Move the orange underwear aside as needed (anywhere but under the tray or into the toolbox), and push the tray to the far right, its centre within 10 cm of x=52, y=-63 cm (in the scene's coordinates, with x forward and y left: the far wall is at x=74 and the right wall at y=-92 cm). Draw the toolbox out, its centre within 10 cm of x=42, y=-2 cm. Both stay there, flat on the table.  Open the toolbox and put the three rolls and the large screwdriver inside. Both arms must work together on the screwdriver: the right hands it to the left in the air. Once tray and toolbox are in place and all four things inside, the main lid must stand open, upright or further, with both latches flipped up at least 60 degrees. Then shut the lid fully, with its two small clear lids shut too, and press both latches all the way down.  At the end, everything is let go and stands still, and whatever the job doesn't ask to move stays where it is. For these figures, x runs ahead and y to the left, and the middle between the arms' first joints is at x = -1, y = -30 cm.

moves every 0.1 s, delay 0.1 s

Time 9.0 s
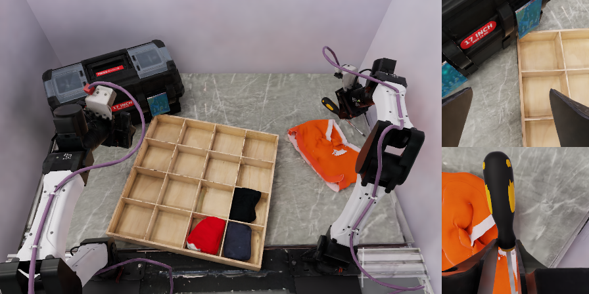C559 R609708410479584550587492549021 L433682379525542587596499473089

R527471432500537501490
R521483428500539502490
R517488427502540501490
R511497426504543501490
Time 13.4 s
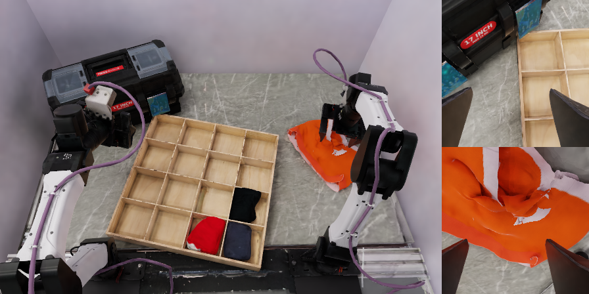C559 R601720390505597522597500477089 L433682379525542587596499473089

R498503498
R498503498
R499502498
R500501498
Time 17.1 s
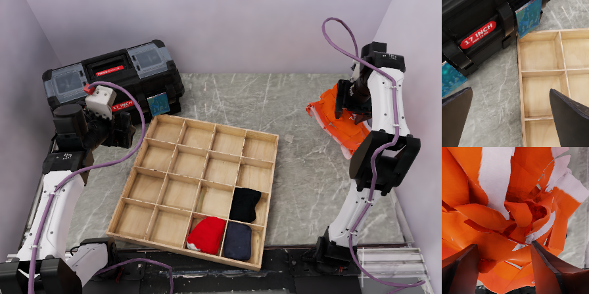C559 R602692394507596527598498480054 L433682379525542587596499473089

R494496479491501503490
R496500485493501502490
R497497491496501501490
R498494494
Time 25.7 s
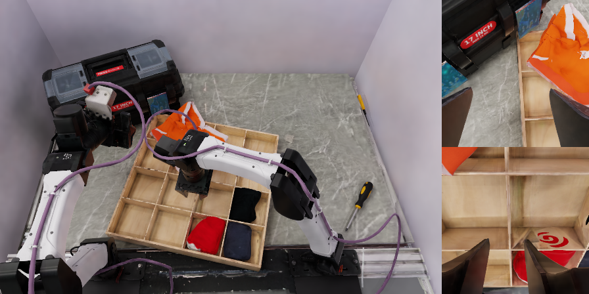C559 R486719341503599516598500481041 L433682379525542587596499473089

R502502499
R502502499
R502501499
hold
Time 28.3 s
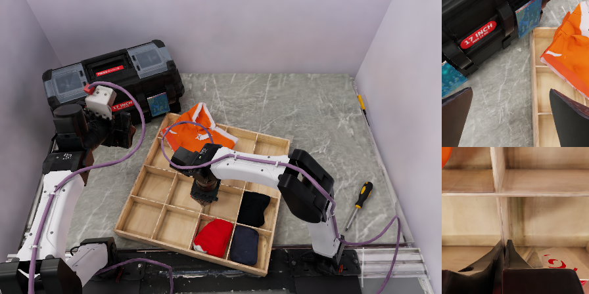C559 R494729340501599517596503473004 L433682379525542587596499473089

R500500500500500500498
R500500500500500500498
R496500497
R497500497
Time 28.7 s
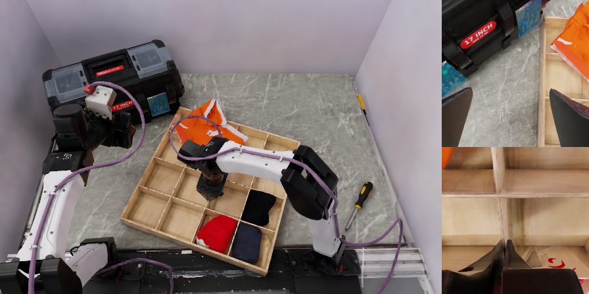C559 R498729343503599515595502468004 L433682379525542587596499473089

R497500497
R504498505501502498498
R512495513501506497498
R519494523501509496498
R524492531502512496498
R530492543502513496498
R531492551502512497498
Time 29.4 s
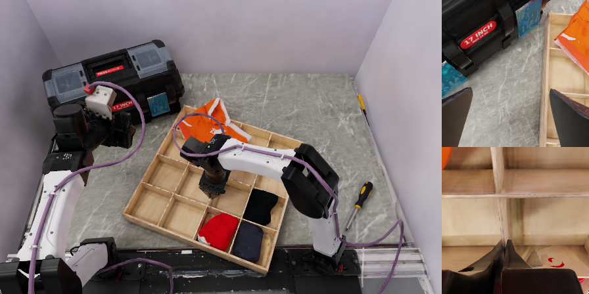C559 R501729346505599514593500463003 L433682379525542587596499473089

R528491555503508498498
R525491555503504499498
R524490552503499499498
R525490550503495499498
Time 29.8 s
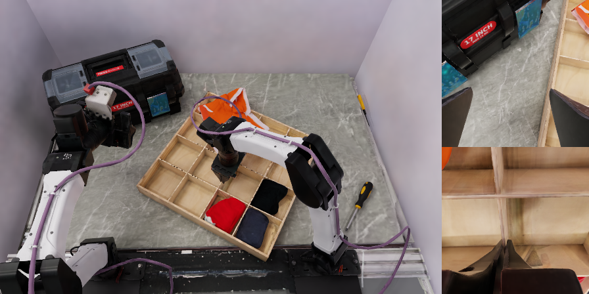C559 R510729360507599513588500452003 L433682379525542587596499473089

R529490548503491499498
R532489546503488499498
R535489543503486499498
R537488541503484499498
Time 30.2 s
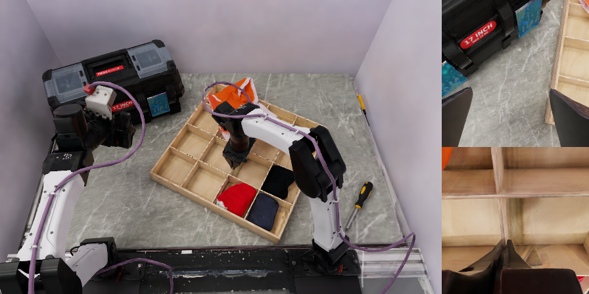C559 R519729372507599513589499454003 L433682379525542587596499473089

R538487539503482499498
R539487538503481499498
R540487537503480500498
R541487537504480500498
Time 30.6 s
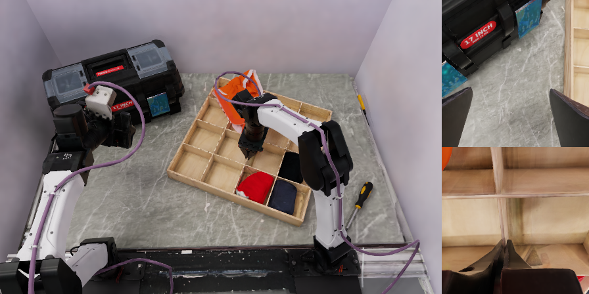C559 R531729381506599513593499465003 L433682379525542587596499473089

R541487537504480500498
R541487538504480500498
R541487539504481500498
R542487539504481500498
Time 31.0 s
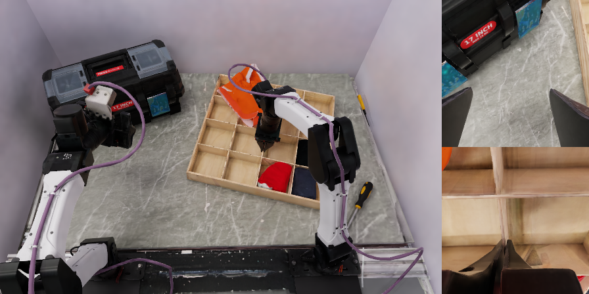C559 R544729389504599513598499478003 L433682379525542587596499473089

R542486538504481500498
R541485538504482500498
R538486536504483500499
R535488535504484500499
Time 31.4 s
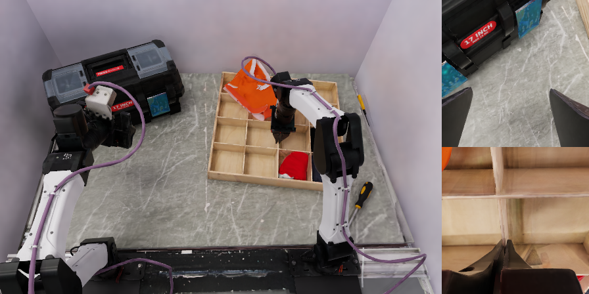C559 R557729397502599513600500491003 L433682379525542587596499473089

R532490533504485500499
R530493532504486500499
R521493526505489500499
R513493520505492500499
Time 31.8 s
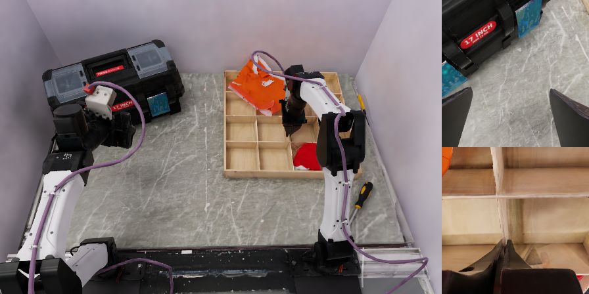C559 R566729404500599513600500501003 L433682379525542587596499473089

R507493516505494500498
R504493516505496500498
R504493516505496500498
R503493516505496500498
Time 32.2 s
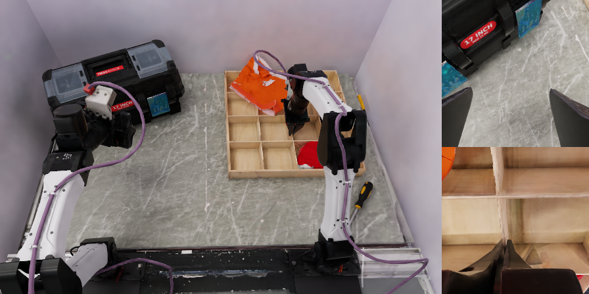C559 R567729405500599513600500503003 L433682379525542587596499473089

R503493514505496500499
R501494512505497501499
R500494511505498501498
R498494510505499501498
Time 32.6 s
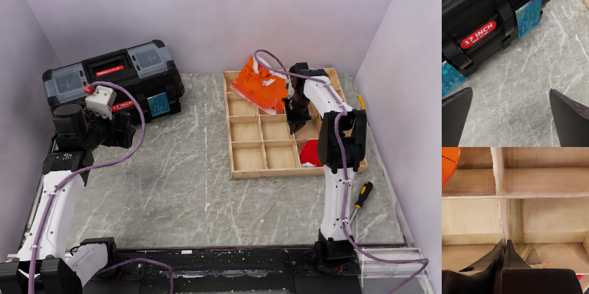C559 R569729406499599513600500507003 L433682379525542587596499473089

R497494509505500501498
R497494508504501501498
R497494508504501501498
R497494508504502501498
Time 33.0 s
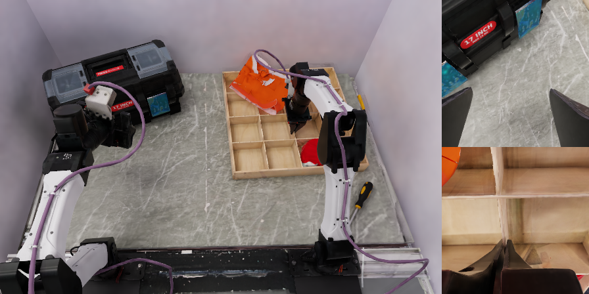C559 R569729406499599513600500508003 L433682379525542587596499473089

R497495507504502501499
R498495507504502501498
R498495506503501501498
R498496505503501501498
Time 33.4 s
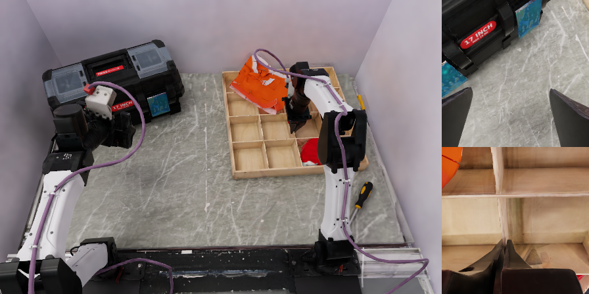C559 R569729407499599514600500508003 L433682379525542587596499473089

R498496505503501501498
R498496504503501500498
R498496504
R499496503
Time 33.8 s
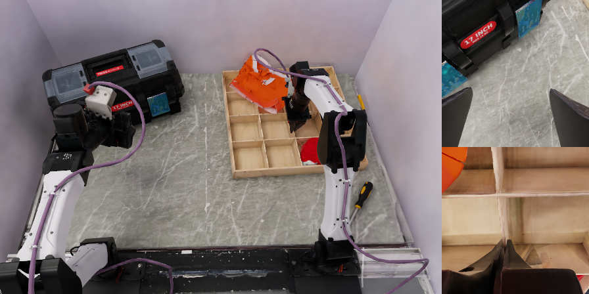C559 R569729408499599515600500508003 L433682379525542587596499473089

R500497502
R501497502
R500497501
R500497500
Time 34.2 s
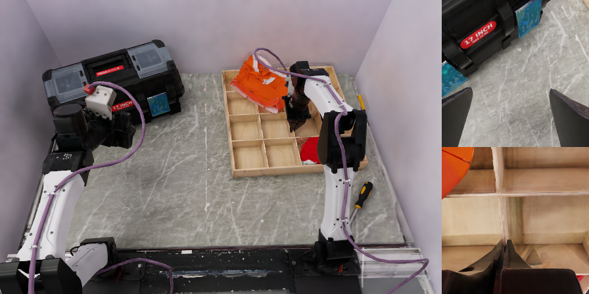C559 R569729408499599516600500508003 L433682379525542587596499473089

R500497500
R501497500
R501497499
R501497499
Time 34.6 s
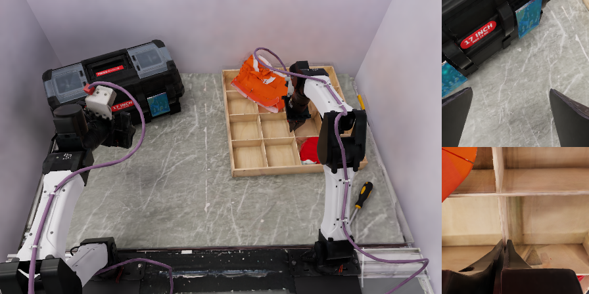C559 R568729408499599516600500508003 L433682379525542587596499473089

R501497499
R501497499
R500497498
R500497498
R500498498
R501498498
R501499498
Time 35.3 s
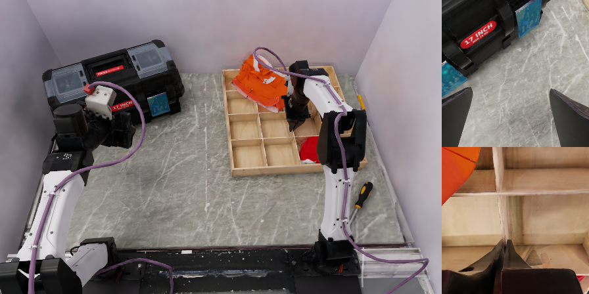C559 R568728409499599517600500507003 L433682379525542587596499473089

R501500498
R501501498
R501501498
R501502498
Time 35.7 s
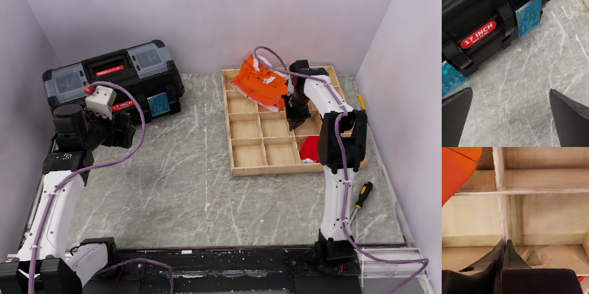C559 R568728409499598518600500507003 L433682379525542587596499473089

R501502498
R501502498499500500538
R501502498499500500538
R501504495497500500532
R503522483488499499500
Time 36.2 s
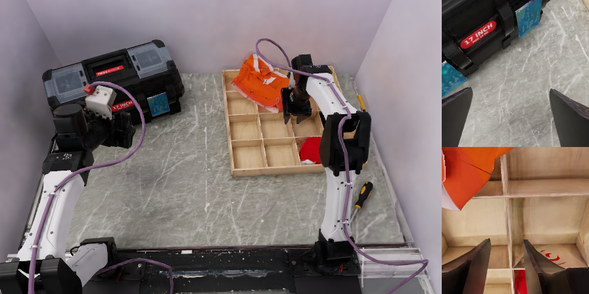C559 R567720414498595530600501506039 L433682379525542587596499473089

R503539476482498498500
R504541474481498498500
R503539476483498498500
R503508480486499499500
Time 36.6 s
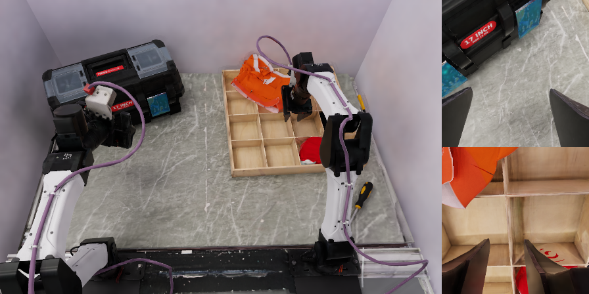C559 R567721413498596527600501506040 L433682379525542587596499473089

R502475485491499499500
R492452491497497500500
R483441495503496501500
R459459488508491503540
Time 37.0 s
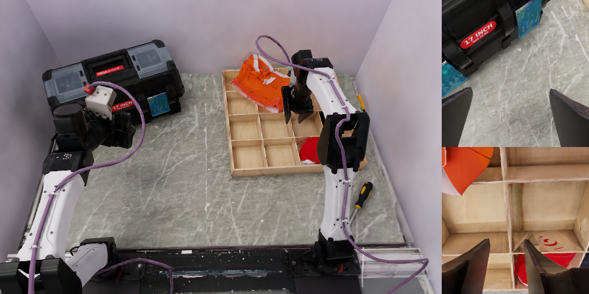C559 R568717411499598521600500506040 L433682379525542587596499473089

R439474483513488505540
R418480483520484507539
R409476495528484510511
R408473508533485512507
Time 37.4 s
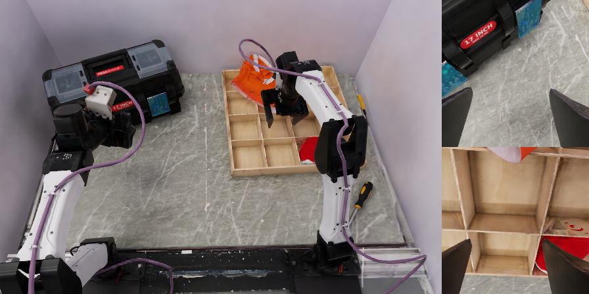C559 R552713403495597524598501519086 L433682379525542587596499473089

R410475513534487513500
R411477513534487514500
R411477511534487514500
R412474512534488514500
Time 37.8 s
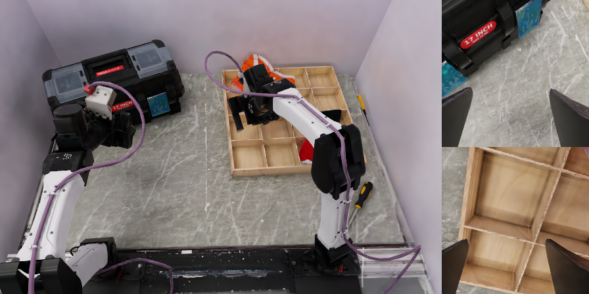C559 R527712400480588544593503537089 L433682379525542587596499473089

R412471514535488515500
R413471517533492515500 L483518505501486500500
R415473517532495515500 L466537509503472500500
R415478520529500515500 L451554512504460500500
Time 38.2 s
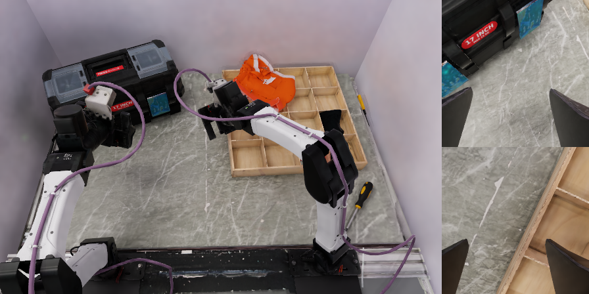C559 R502711399465573559586500551089 L432685379521542588597499477089

R416491521525504514500 L443556515505453501500
R418500521522507514500 L440545520509450502500
R419495523522508515500 L437540523512448502500
R420487523523509517500 L452520517513461502500
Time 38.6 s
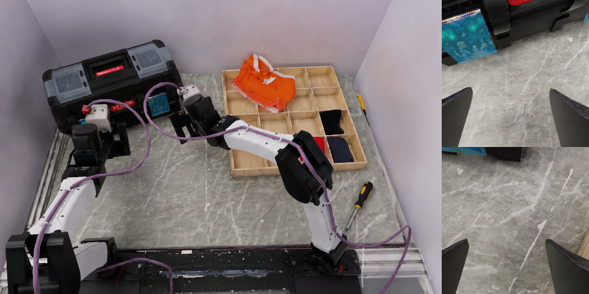C559 R478715401460558571585496552089 L418707381485546587599502516089

R420482523523509518500 L468500512513474501500
R443479518518508516500 L484481508514486501500
R467479512513506512500 L492480507512492500500
R488478508508505509500 L496488503507495500500
